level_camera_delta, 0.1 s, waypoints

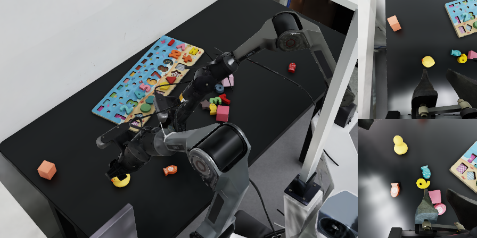R -54 1078 891, -51 85 -14, -27 0 96, 43. L -149 1010 722, -31 88 35, 75 0 66, 49. Camera 1117, -1 75 66, 100 1 0

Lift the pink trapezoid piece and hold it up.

R498508499500500500499 L500500500500499499501
